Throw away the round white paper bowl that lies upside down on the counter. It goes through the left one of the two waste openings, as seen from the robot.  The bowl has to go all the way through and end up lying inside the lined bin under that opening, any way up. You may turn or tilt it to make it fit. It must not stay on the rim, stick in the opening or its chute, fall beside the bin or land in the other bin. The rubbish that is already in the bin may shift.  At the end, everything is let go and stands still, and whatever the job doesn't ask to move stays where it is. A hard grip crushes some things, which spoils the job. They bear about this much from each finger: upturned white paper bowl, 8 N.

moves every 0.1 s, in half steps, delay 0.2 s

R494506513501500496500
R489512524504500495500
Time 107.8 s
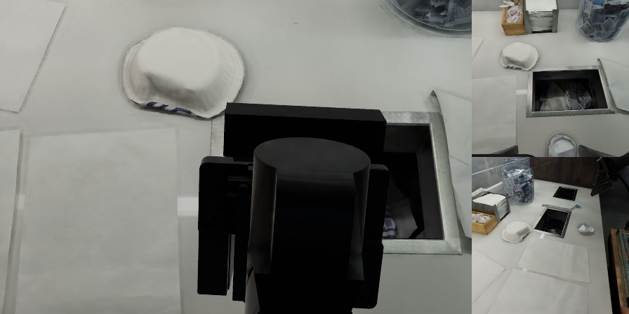C563 R508631299503569572600500496073

R480524549507500490500
R471540567506502485500
R474554570502504484500
R478568579500506484500
R481576584499508481500
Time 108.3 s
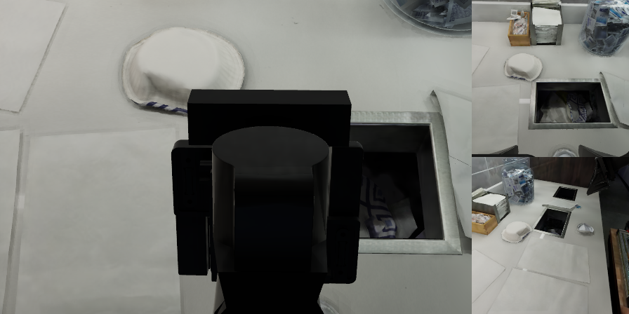C563 R503630306503562578600495500073

R478578587501508480500
R484566564498508483500
R487564563501508482500
R485564569501508480500
R476572579502506478500
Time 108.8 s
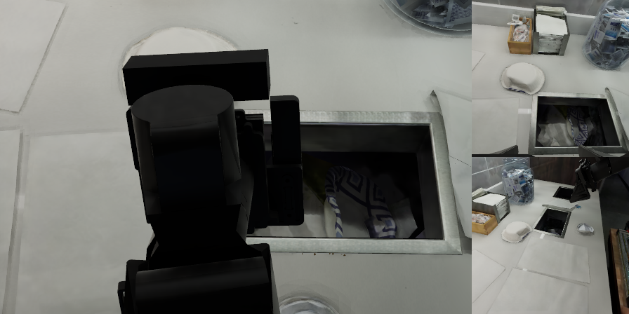C563 R498636319510558581599487498073

R483574560497504481500
R485572560498504479500
R485568562500504477500
R475572576501504473500
R480568559498502479500
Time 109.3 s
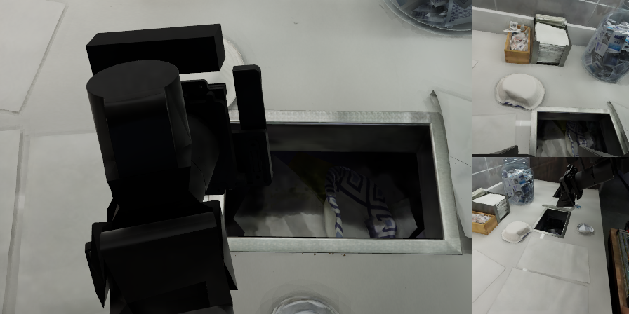C563 R493641331516551584598479495073

R479562561500502479500
R481546567506504479500
R473546582511504476500
R477544562506502479500
R477550560504502478500
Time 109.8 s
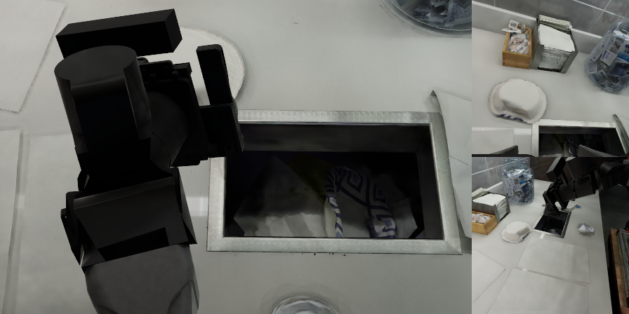C563 R488650344521546586595469494073

R478546564504502476500
R474548580509502475500
R478548558503502480500
R476556556502502478500
R475554561504504476500
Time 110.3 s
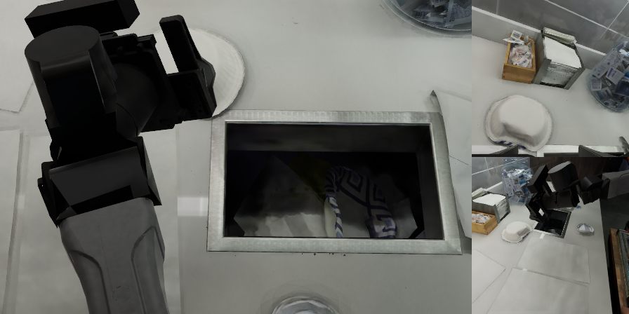C563 R482655356524539589591460493073

R469554574507504475500
R474556555501502480500
R479560546500502479500
R485554539499502481500
R484548543501502482500
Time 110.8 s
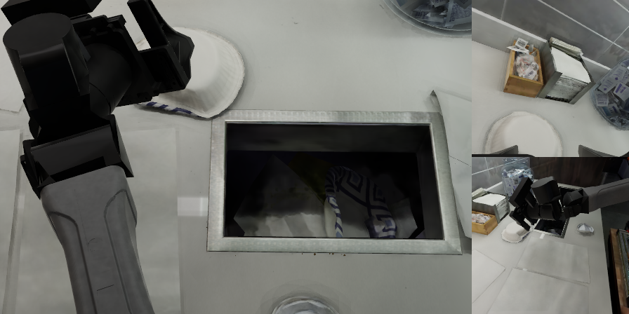C563 R477660367527532591587452490073

R484552537498502483500
R484556529496502484500
R485556523494502486500
R489556518494502486500
R489556516494502486500
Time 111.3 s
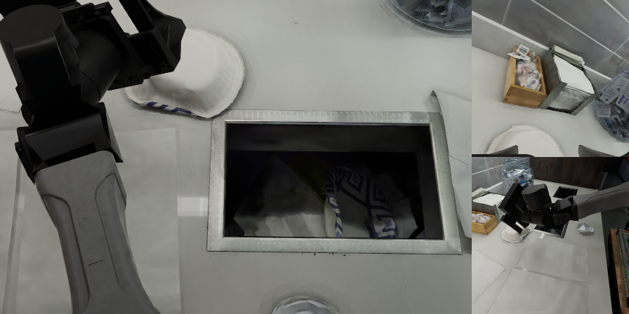C563 R475661374529526592585448488073

R489558516493502488500
R487560515493502488500
R487560515493502488500
R492558508491502489500
R493556504491502489500
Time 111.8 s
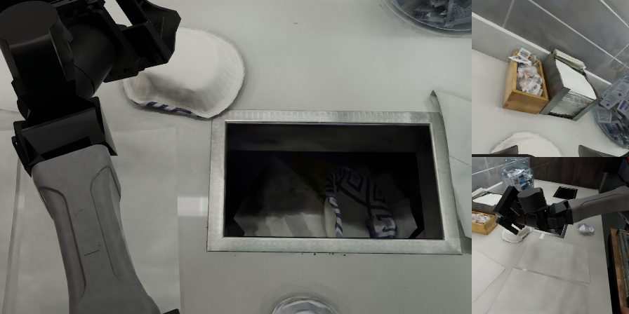C563 R473662378530523593583446486073

R496554501490502491500
R496554501490502491500
R496554501490502491500
R496554501490502491500
R494552498490502493500
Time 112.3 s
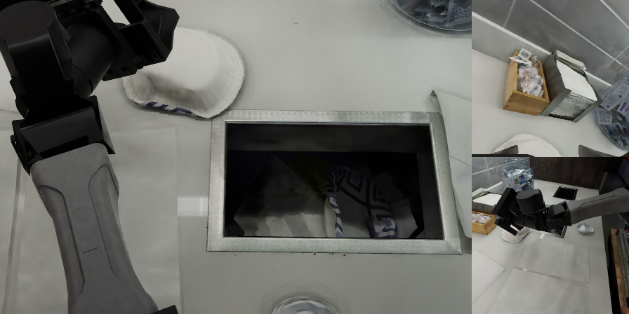C563 R473662378530522593583445486073

R497538497493500496500
R499516498
R503498497
R505498497
R505498497
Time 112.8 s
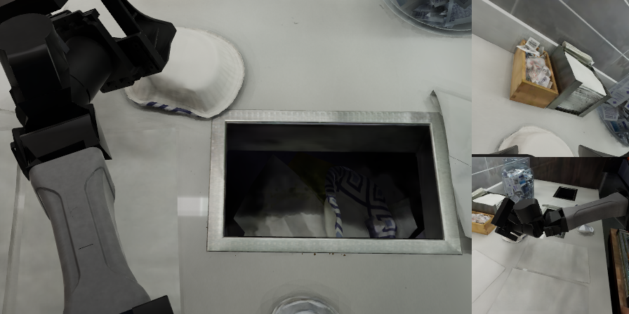C563 R472669379531525592581442488073

R505498497
R505498497
R503498497
R502494499
R502490501
R502486501
R502486501
R502494507
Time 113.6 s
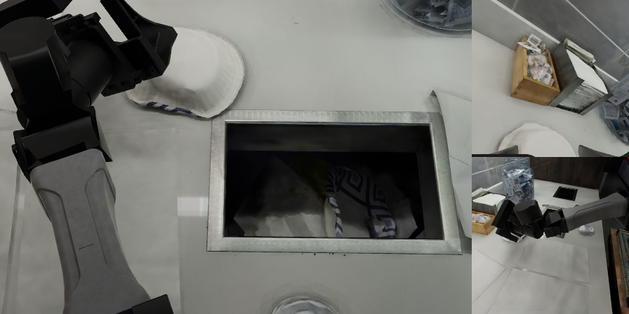C563 R472671378531526591581442489073

R503502511
R506518524502502501500
R507530535
R508538538
R513558535
R514566531
R510562530
R508552525
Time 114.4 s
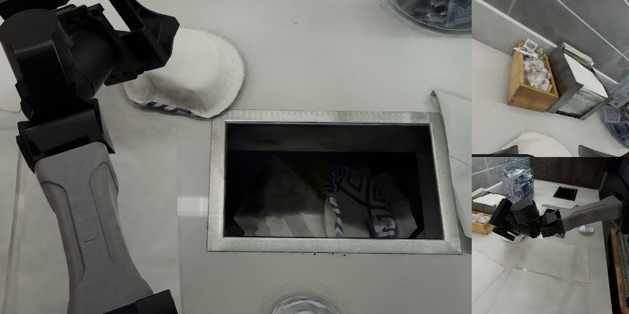C563 R473672383532523592581443486073

R504544522
R502542521
R502544521
R503546519
R503548518494498498500
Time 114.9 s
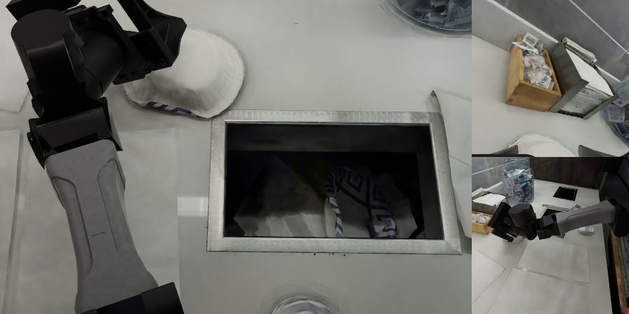C563 R475675385533523591581443484073

R503548518494498498500
R502546515494496498500
R501544513492496498500
R501542511492496498500
R501542511492496498500
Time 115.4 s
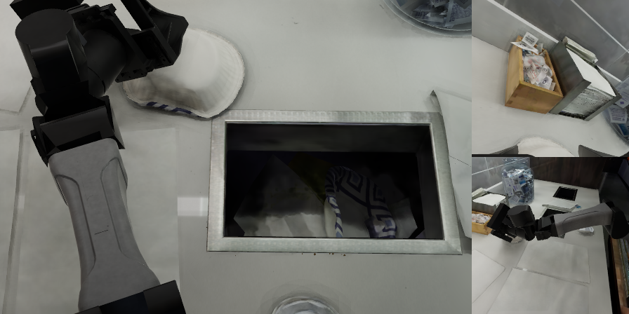C563 R475676386534522591581443484073

R500544508492496498500
R502544509492496498500
R502540507492496498500
R501528504494498498500
R500510500
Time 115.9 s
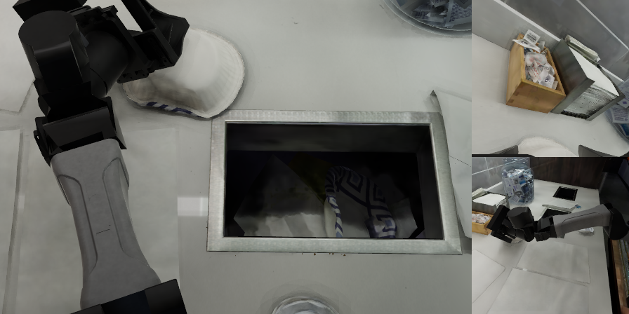C563 R475680388533523592581443486073

R502504499
R503504497
R503504497
R501504496
R503504497
R502504499
R501504498
R501504498
R501504498
R502504499
R505504497
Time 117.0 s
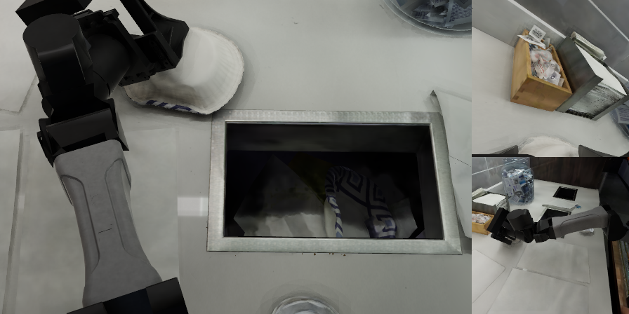C563 R475681388532524592581443487073

R507506496496500499500
R519508491494498498500
R531508486492496500500
R547508480488494499500
R563508474484494498500
R577508467482494497500
R589508464481494495500
R594508460481496495500
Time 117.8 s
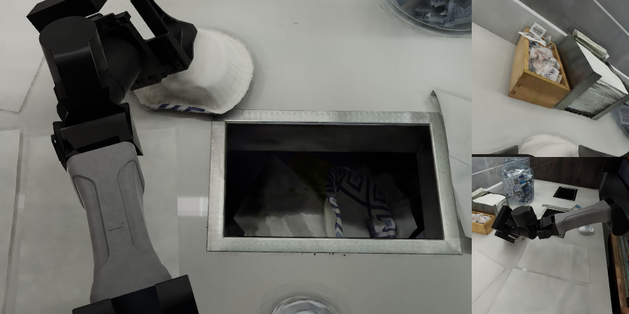C563 R479681386526528592582444493073

R595508458479496494500
R591508450481498495500
R584506444481500493500
R578504436485500494500
R574502433489500495500
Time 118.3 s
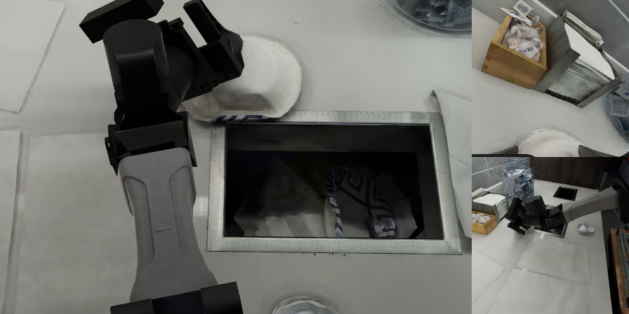C563 R495680380523535591582443501073

R571502430491500495500
R573500433493502496500
R570500434
R568500434
R568498434
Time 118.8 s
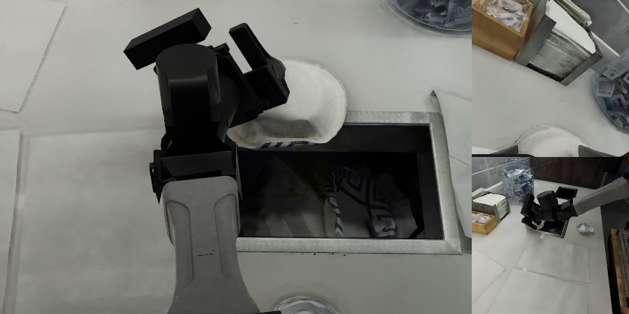C563 R507680369524539589582443503073

R568498434
R566488435
R558480439
R542480452
R535460456
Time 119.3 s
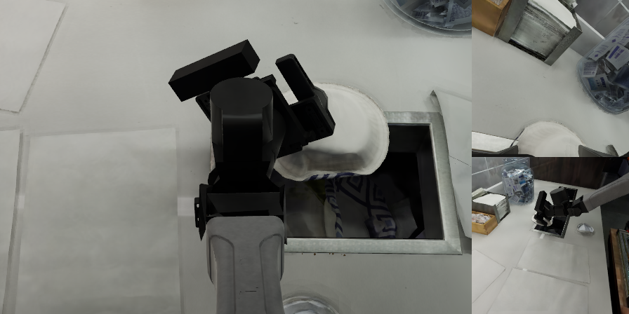C563 R519680359524540588582443503073

R530434460506498500500
R517410469513494499500
R512396480518494501500
R501414490518494501500
R491442493515494500500
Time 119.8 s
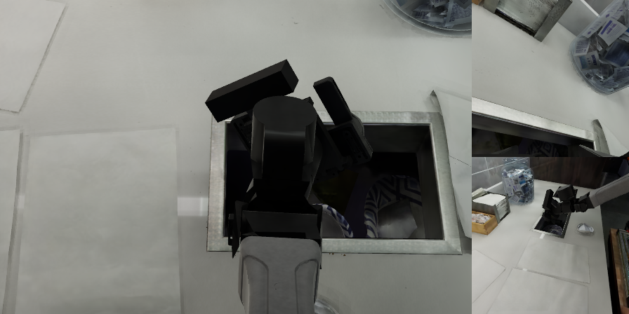C563 R528678351527544585581442504073

R489458495510496501500
R487462494510496501500
R488460497513496499500
R488456499513496499500
R489456501515496500500
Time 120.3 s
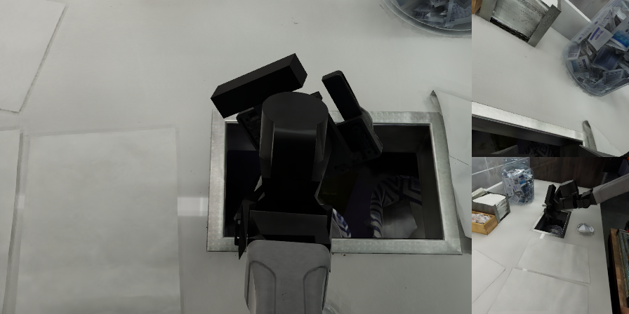C563 R528676351526544586581442505073

R493458504515498500500
R496470505511498499500
R498486506506500500500
R499500504
R499504502
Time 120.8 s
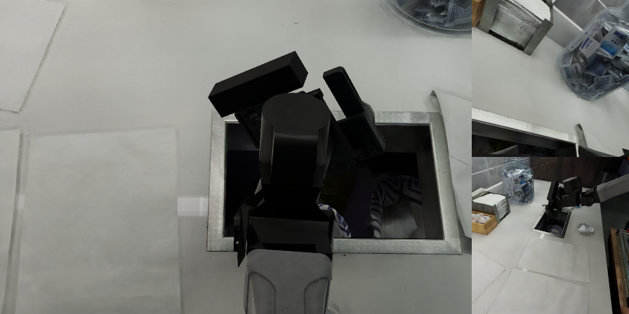C563 R528670350526539588581442502073

R499506502
R500506500
R500508500
R500508500
R500508500
R500508500
R500508500
R500508500
R500502494496502505500
R500498485493504509500
R499486466488508522500
R497474449481514532500
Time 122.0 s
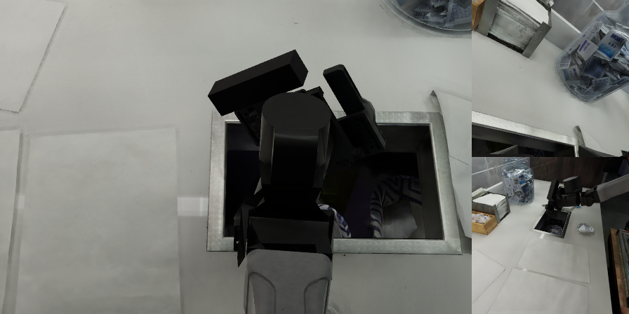C563 R528670351526539589581442502073

R497450437480518542500
R496426432483520547500
R499420427482522549500
R500432419477524552500
R497448414471522552500
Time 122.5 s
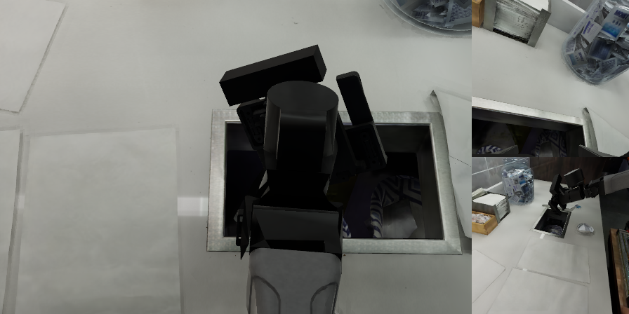C563 R527664342523553582592460500073

R491460406468522555500
R489462404469522554500
R487458403469520552500
R485458419476518543500
R483462433482514534500
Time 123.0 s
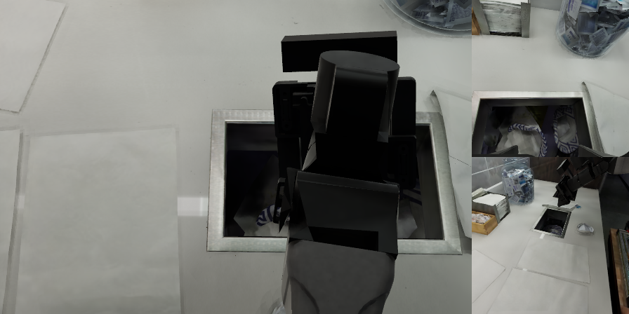C563 R528656331516570570599486491073

R485478450487510523500
R488484461489506516500
R493480473495504511500
R497474482500504508500
R501470488503504505500
